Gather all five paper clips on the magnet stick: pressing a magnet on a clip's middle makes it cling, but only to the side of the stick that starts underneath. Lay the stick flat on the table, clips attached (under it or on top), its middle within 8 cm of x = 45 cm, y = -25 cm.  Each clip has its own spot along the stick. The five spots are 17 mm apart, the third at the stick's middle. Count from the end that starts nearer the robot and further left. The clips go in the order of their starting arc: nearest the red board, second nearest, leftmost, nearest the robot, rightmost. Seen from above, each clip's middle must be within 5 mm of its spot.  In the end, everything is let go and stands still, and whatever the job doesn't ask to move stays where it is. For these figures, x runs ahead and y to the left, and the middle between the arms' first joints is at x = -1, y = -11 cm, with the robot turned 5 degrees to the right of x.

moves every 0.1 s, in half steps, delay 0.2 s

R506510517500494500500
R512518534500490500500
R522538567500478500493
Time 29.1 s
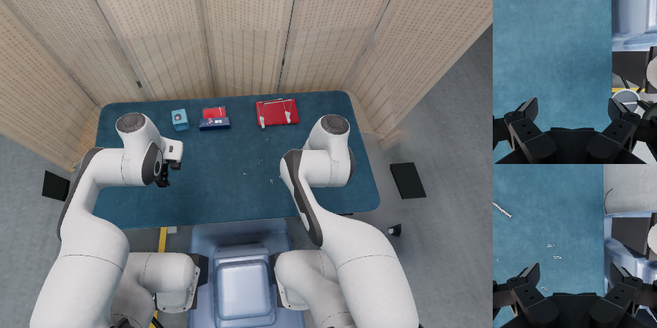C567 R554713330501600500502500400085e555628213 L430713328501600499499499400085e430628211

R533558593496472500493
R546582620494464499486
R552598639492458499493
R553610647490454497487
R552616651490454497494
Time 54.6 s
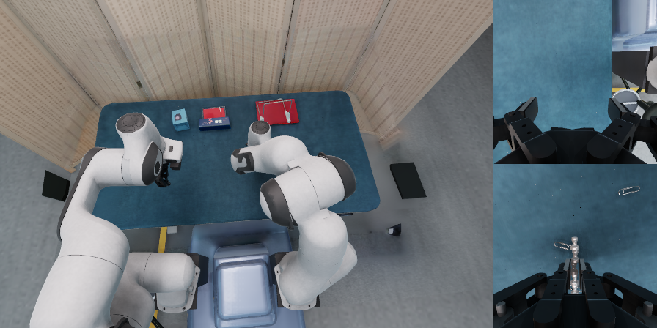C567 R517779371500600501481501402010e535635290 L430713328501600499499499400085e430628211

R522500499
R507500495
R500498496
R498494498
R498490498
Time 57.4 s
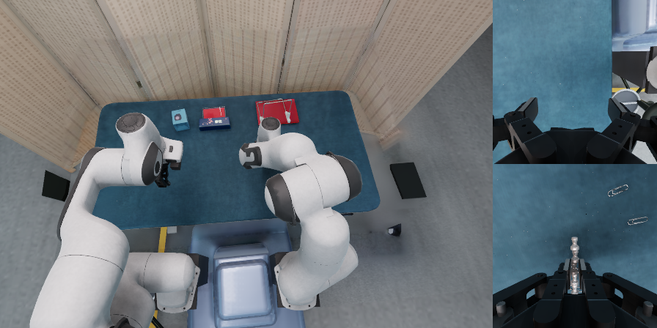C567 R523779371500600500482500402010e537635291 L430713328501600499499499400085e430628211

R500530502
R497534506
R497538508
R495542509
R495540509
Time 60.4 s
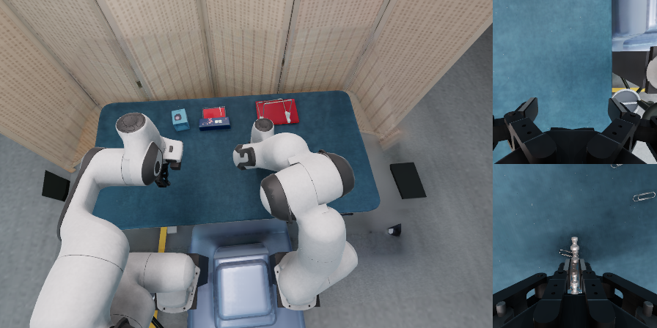C567 R510780371498600501483500402010e534637292 L430713328501600499499499400085e430628211

R468500478499502494490
R495500489499502494490
R507498495499502494490
R508494499499502494490
R508492499501502494490
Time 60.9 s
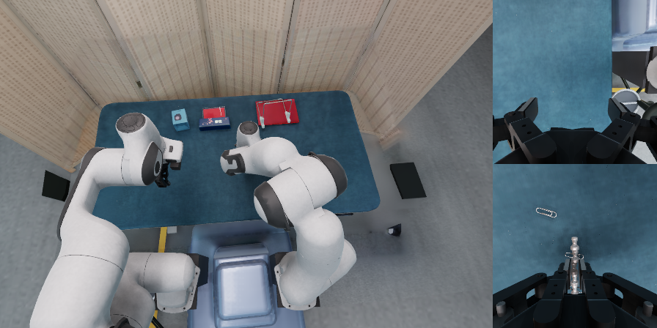C567 R500780367498600500483499401010e530636290 L430713328501600499499499400085e430628211

R508490501501502494490
R508490501501502494490
R506490501
R506490499
R504490497
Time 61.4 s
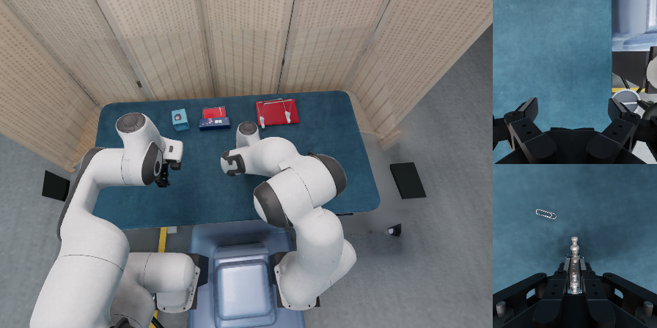C567 R500780367499600500483500402010e530637290 L430713328501600499499499400085e430628211

R502492496
R501492494
R499492494
R497492494
R498494496
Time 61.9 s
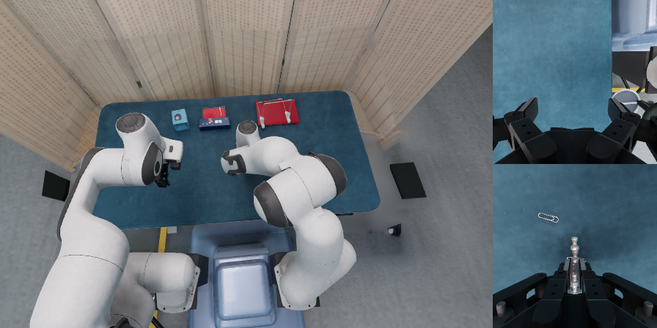C567 R501780368500600500482500402010e530637290 L430713328501600499499499400085e430628211

R500496496
R502498496
R504500497
R502502496
R503502494
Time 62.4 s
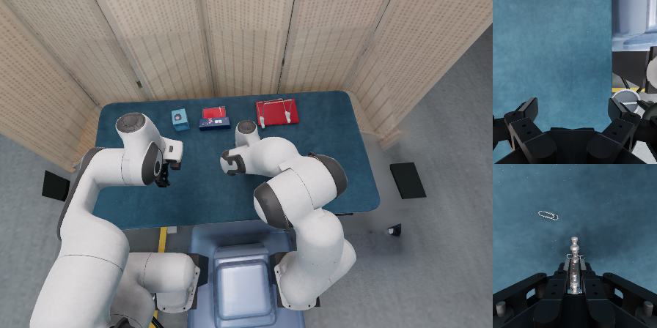C567 R501779367500600500482500402010e530636289 L430713328501600499499499400085e430628211

R503502494
R502502496
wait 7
R500514502
R500524502
R500530502
R498532502
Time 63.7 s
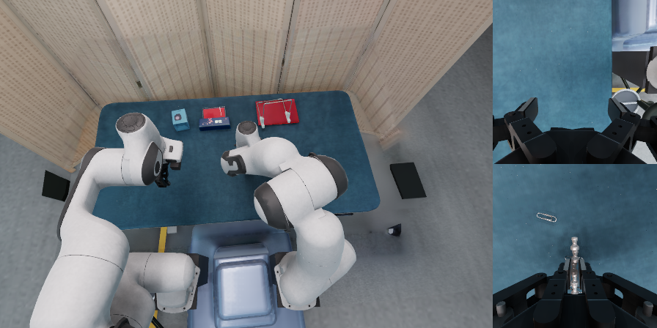C567 R501779367500600500482500402010e530636289 L430713328501600499499499400085e430628211

R496534503
R495538507
R493540507
R493540509
R493540509
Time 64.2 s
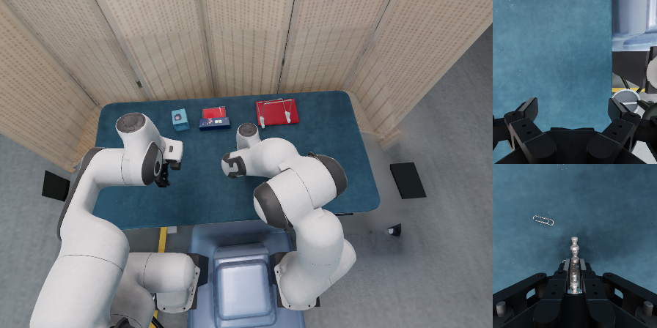C567 R502782366501600500482501402010e530637290 L430713328501600499499499400085e430628211

R493538509
R493532511
R491528511
R491524511
R490522513
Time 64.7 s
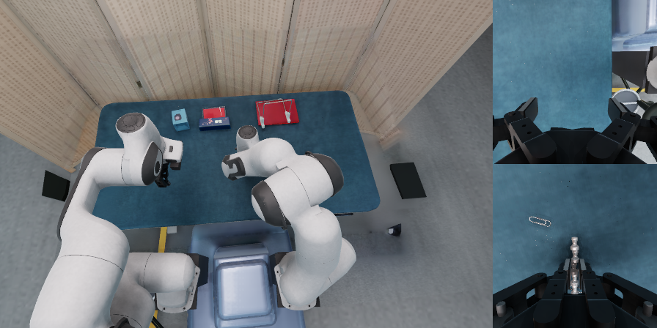C567 R502784365501600501482501402010e529638291 L430713328501600499499499400085e430628211

R490522513
R492522513
R492520513
R492516513
R493510511
R495510505
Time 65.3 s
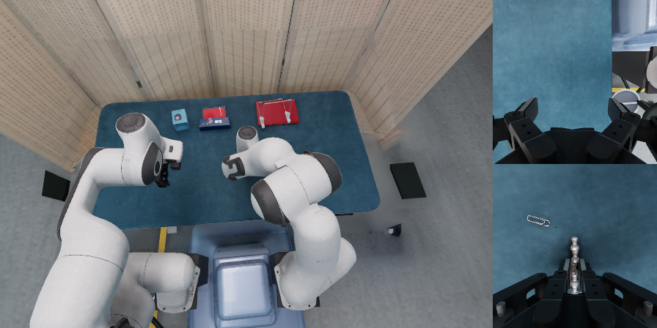C567 R501786366501600501482501402010e529639292 L430713328501600499499499400085e430628211

R498510500
R500510496
R500510496
R500510496
R500496496
R501482494
R518458500
R536436502
R577428513
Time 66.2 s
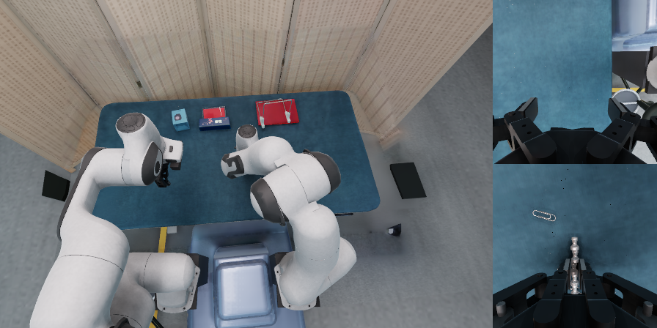C567 R501786368500600501482501402010e529639293 L430713328501600499499499400085e430628211

R612426520
R621442517
R614462510
R579482493
R546496483
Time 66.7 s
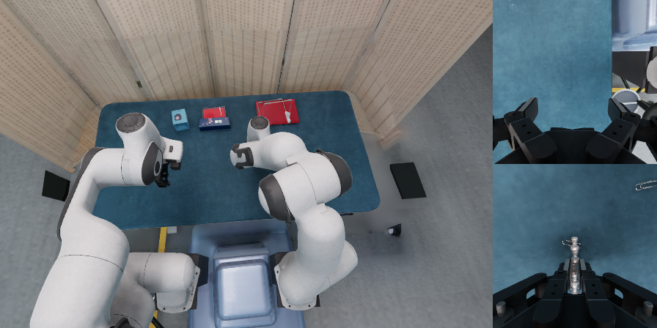C567 R517780375500600501482501402010e534637293 L430713328501600499499499400085e430628211

R519494476
R505494474
R503490476
R503488478
R503488478
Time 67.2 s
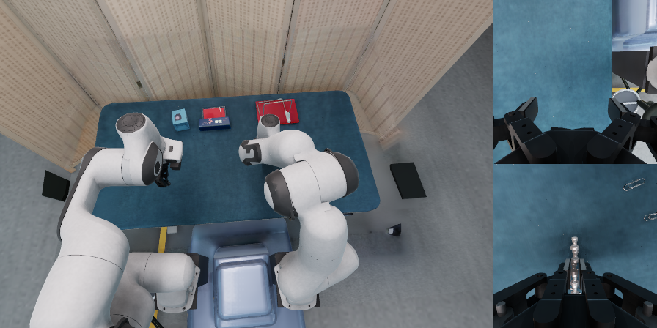C567 R522781376500600500482500402010e537637294 L430713328501600499499499400085e430628211

R503488478
R500486480
R500484484
R499482488
R501484492
R502488496
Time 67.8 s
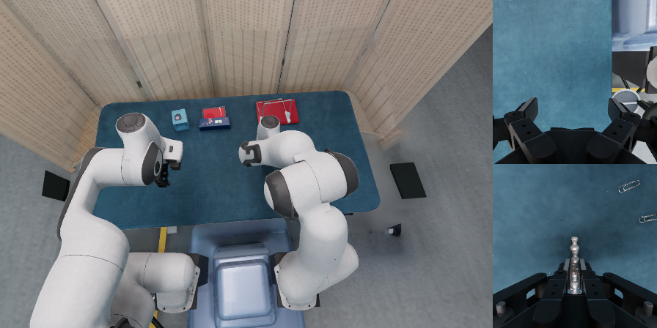C567 R522781374500600499482500402010e537637293 L430713328501600499499499400085e430628211

R504494498
hold
R502504502
R500506502
R500506504
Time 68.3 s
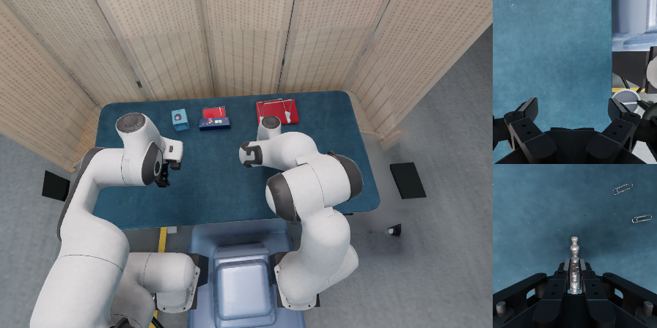C567 R522779373500600500482500402010e538635291 L430713328501600499499499400085e430628211

R500506504
R500506504
R500506504
R500506504
R500506504
R500506504
R500506504
R500504504
R499502506
R499500506
R499500508
R499500506
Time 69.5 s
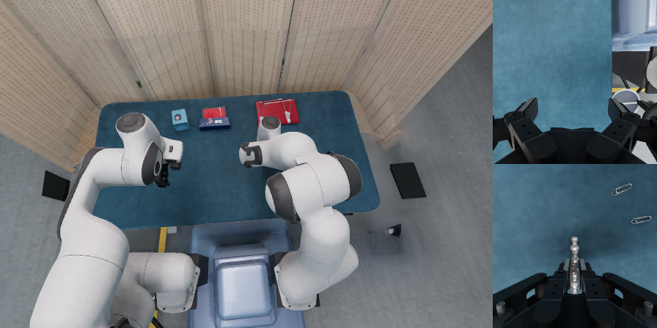C567 R523779372500600500482500402010e538635292 L430713328501600499499499400085e430628211

R500500504
hold
hold
hold
hold
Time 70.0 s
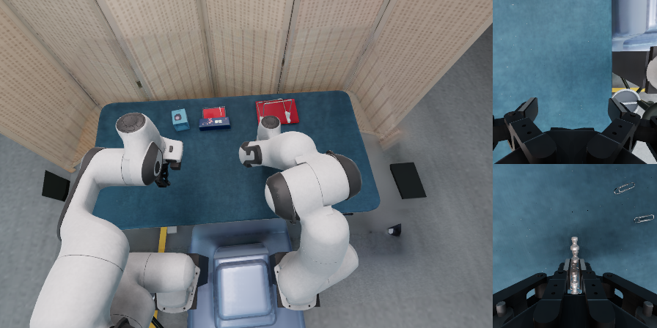C567 R522779373500600500482500402010e537636292 L430713328501600499499499400085e430628211

R500512500
R500524500
R500532500
R500528502
R498526504
R495522505
R493520505
R494518503
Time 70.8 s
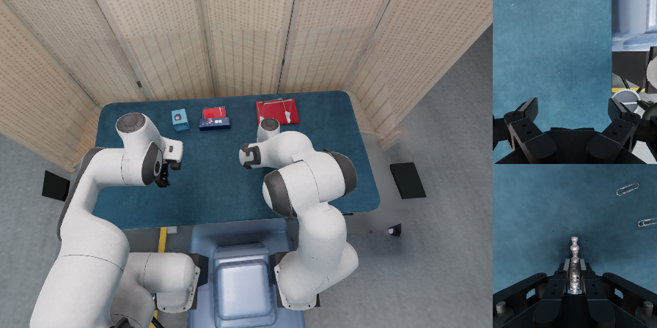C567 R523784373502600499482500402010e536638295 L430713328501600499499499400085e430628211

R494518503
R494518503
R494514503
R494514501
R494514501
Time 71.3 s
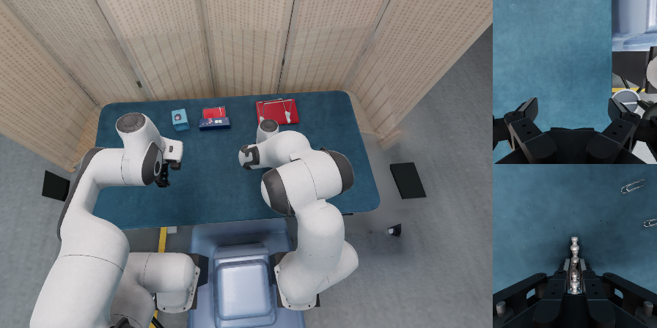C567 R523786373502600500483500401010e535639296 L430713328501600499499499400085e430628211

R496514500
R496514500
R496514498
R496514498
R496514498
R496498498
R496482498
R484460498
R470438498
R432432498
R398430494
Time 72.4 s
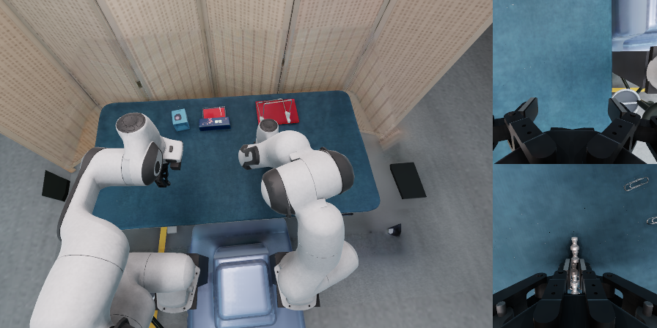C567 R522785375501600501483501401010e535639295 L430713328501600499499499400085e430628211

R392448491
R403470488
R439492489
R471506492
R494508497
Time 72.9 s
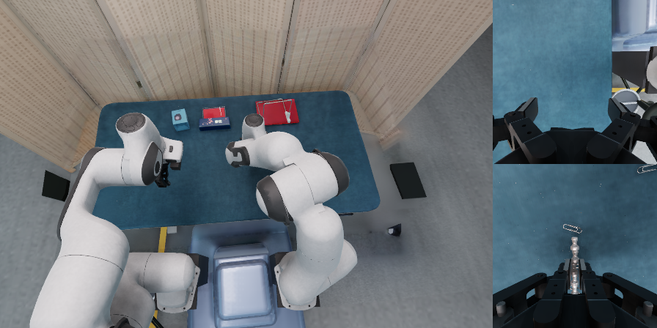C567 R505778375499600501483501401010e532638293 L430713328501600499499499400085e430628211

R504506500
hold
R502494502
R502492502
R502492500
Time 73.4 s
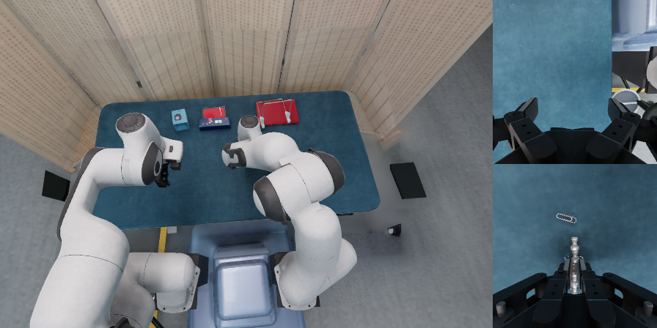C567 R502780374500600500483500402010e530639293 L430713328501600499499499400085e430628211

R502494496
R504496497
R502496496
R502496496
R502494496
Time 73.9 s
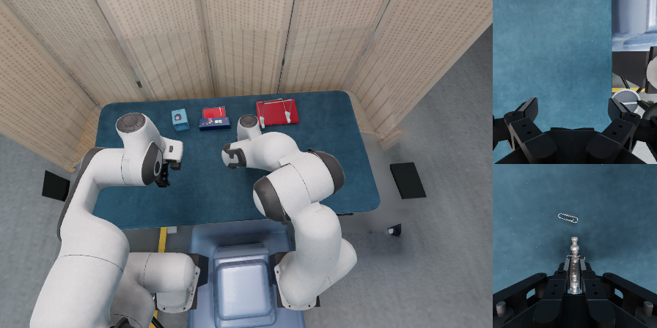C567 R502780375500600500482500402010e530639293 L430713328501600499499499400085e430628211

R500494498
R500494498
R500494498
R500494498
R500496496
R500498496
hold
R500502496
R500502496
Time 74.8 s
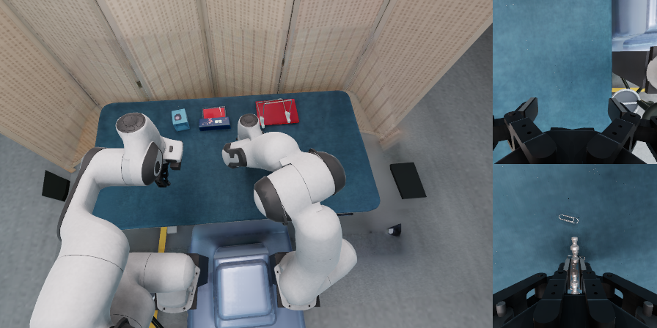C567 R502779375500600500482500402010e531639293 L430713328501600499499499400085e430628211

R500502496
R500502496
R500502496
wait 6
R500512500
R500522500
R500530502
R500530504
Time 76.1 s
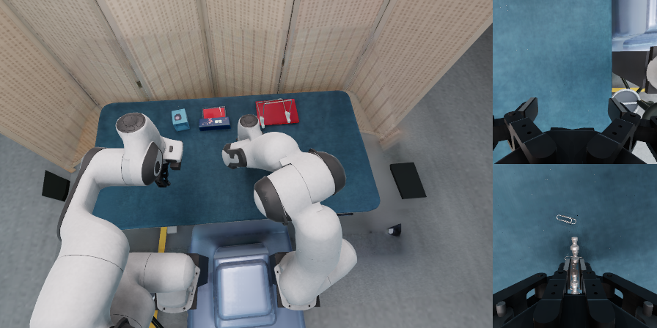C567 R503780374500600499482499402010e531639293 L430713328501600499499499400085e430628211

R499534508
R499538510
R497540512
R497540512
R497540512
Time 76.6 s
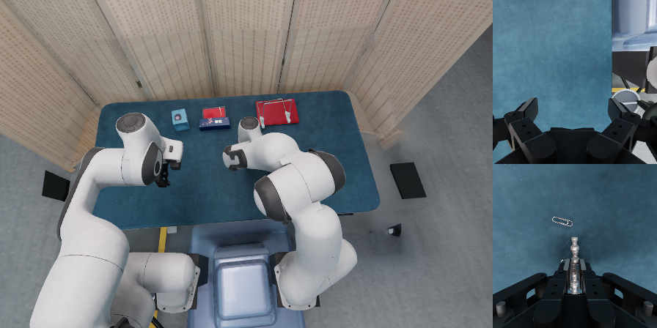C567 R503782373500600500482500402010e530639294 L430713328501600499499499400085e430628211

R497540512
R497538512
R496532514
R496526514
R494522515
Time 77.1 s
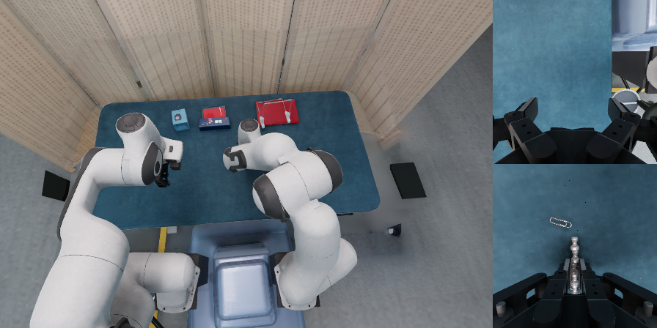C567 R503785372501600500482500402010e530640295 L430713328501600499499499400085e430628211

R494520515
R494520515
R494516513
R495516511
R497514510
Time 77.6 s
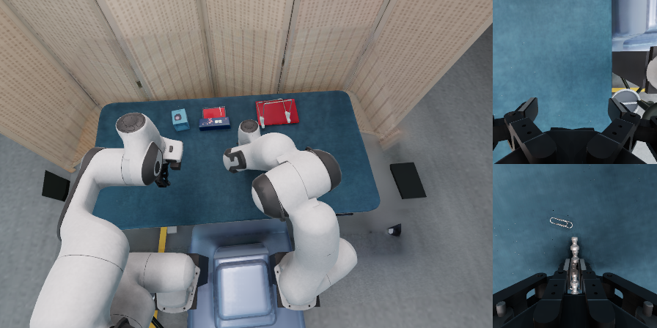C567 R503786373501600500482500402010e529641296 L430713328501600499499499400085e430628211

R497514506
R498514504
R498514504
R498514504
R498498504
R498482504
R512460501
R526440499
